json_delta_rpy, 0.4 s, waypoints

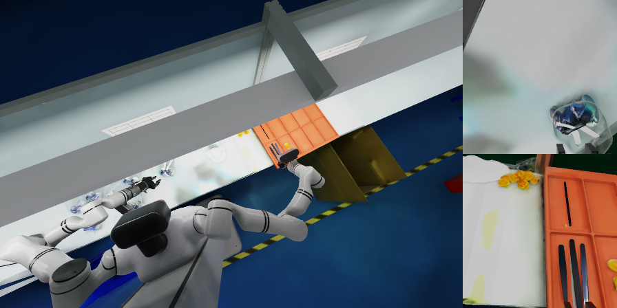R 108 -653 126, 42 -11 -90, 8 -98 16, 21. L 292 79 133, 30 -44 -85, 82 57 0, 29. Camera 49 -291 1020, 23 -10 -97, -39 -92 0

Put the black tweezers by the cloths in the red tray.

{"done": true}
